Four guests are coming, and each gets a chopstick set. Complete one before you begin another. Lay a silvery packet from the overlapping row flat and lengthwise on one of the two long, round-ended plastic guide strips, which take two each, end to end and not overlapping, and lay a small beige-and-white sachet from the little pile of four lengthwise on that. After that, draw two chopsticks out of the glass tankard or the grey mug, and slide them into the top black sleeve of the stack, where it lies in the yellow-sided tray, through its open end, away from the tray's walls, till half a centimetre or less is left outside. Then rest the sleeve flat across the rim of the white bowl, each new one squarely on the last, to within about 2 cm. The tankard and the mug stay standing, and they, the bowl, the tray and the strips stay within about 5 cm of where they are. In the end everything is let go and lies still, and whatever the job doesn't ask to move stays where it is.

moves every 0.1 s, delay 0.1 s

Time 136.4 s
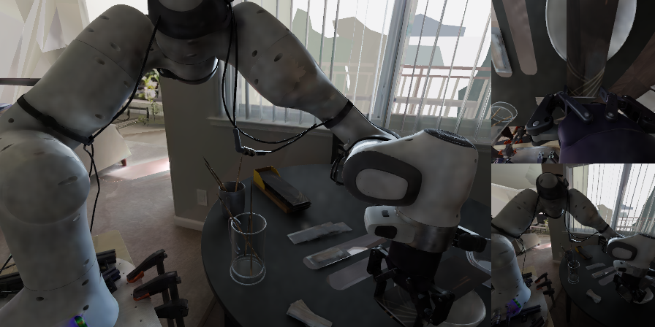C523 R571620346499600498545499411078e474498386

R505500502502501498490
R505500502502500498490
R505500502502500498490
R504499502
R503499501
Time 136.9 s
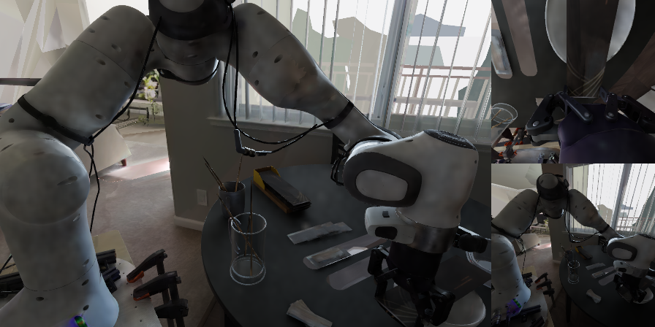C523 R572620347499600498545499410078e474499386

R502498500
hold
hold
hold
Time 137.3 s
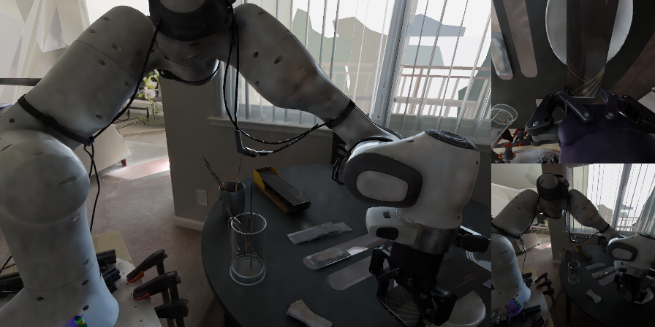C523 R573620347500600499545499411078e474499386

hold
hold
R499499501501501500514
R499499501501501500512
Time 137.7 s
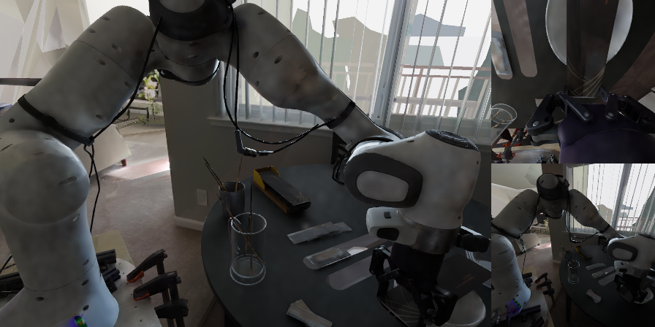C523 R573620347500600499545499411078e474499386

R499499501500500500512
R499498501500500500506
R499488501
R499478501
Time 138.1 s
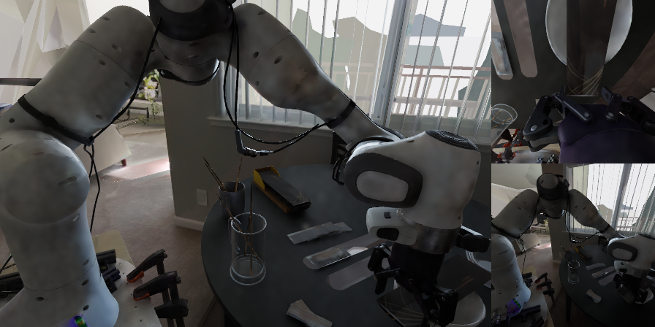C523 R573620347501600500545499411089e474499386

R500473510500492500500
R498472519500484501500
R497479531500477502500
R496486537499474503500
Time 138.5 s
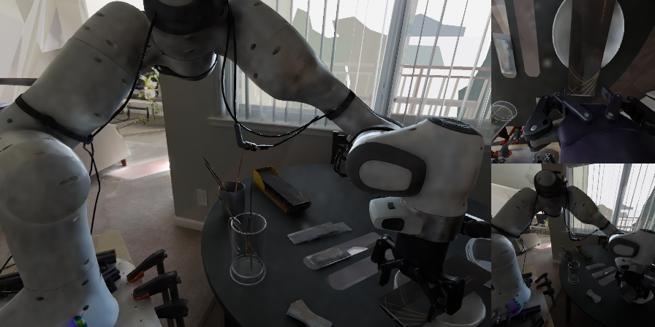C523 R575615349503600500552498415089e473496385

R496493540499472503500
R496498540499472503500
R497501539499472503500
R499501537498472503500
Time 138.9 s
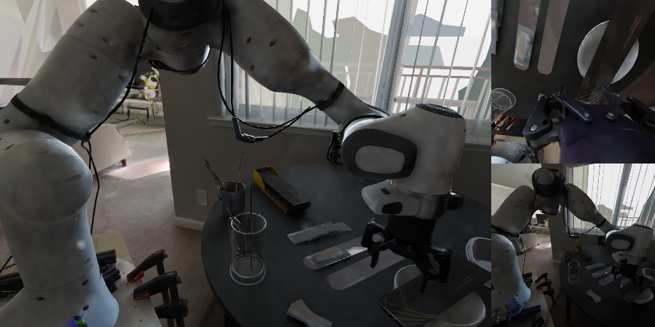C523 R576613361503600501573499432089e470495386

R500502536498471502500
R500502536498471502500
R501503536498471502500
R501504536498471501500
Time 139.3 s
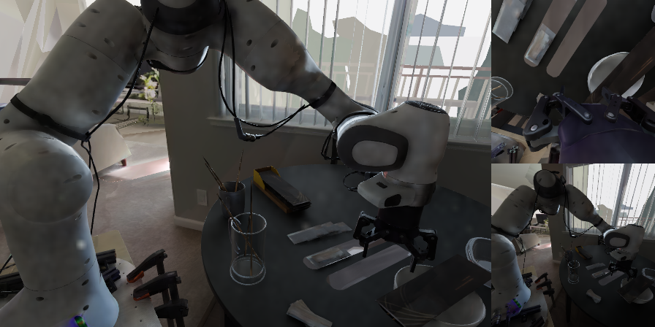C523 R577614373502600502589499455089e470495388

R502505535498471501500
R503506534497472501500
R503507533497472501500
R505509532497472501500
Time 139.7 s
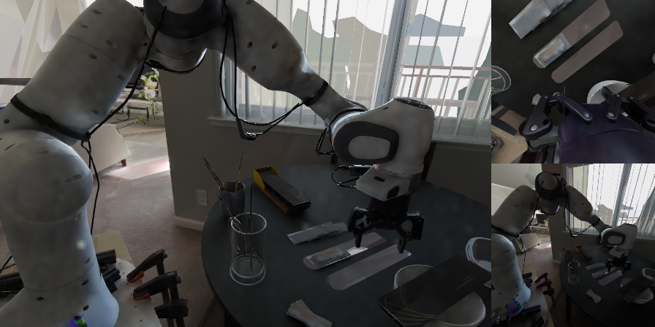C523 R577614385501600502598499482089e470496389

R505511531497471501500
R506513530496471500500
R506514530496471500500
R506515530496471500500
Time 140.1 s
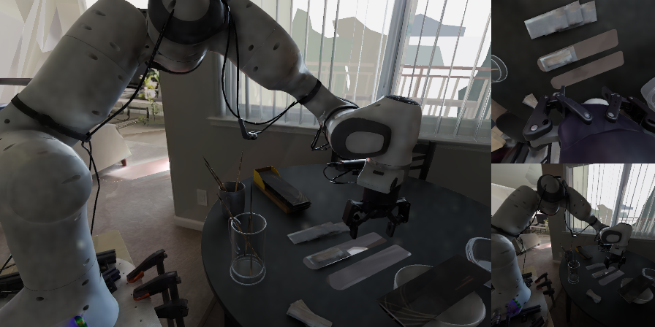C523 R578615397501600503599499510089e470497390

R505516531496471501500
R504516531496472500500
R503517531496472500500
R501517531496471501500
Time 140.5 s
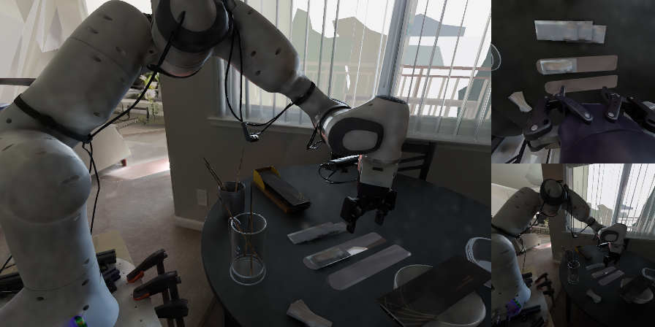C523 R578617408501600503593498537089e471499392

R499517531496471500500
R497517530496471500500
R493517529496471500500
R490518529496471500500
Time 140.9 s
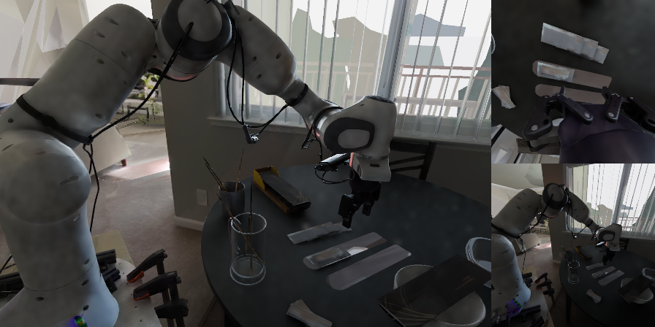C523 R577619419501600503579497562089e471502393

R485518526496471500500
R480518524496472500500
R474517518495472500500
R467516513495471500500
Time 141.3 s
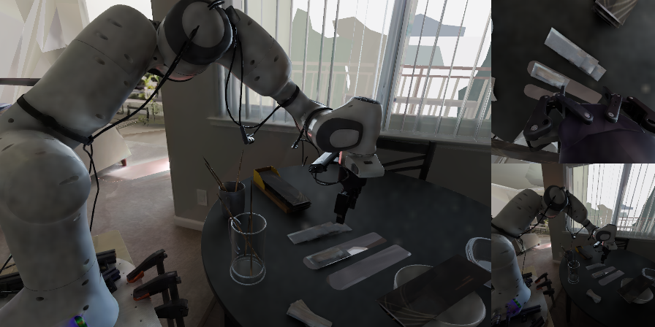C523 R573622429501600504558497581089e471502395

R460514504495471500500
R454511498496471500500
R450507493497471500500
R448505490497471501500
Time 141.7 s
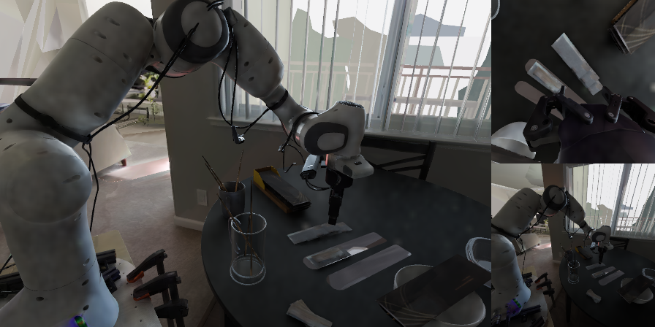C523 R566625434501600502533497594089e468501395

R446504488497471501500
R446505488497471500500
R446508488497470500500
R448510488496472500500
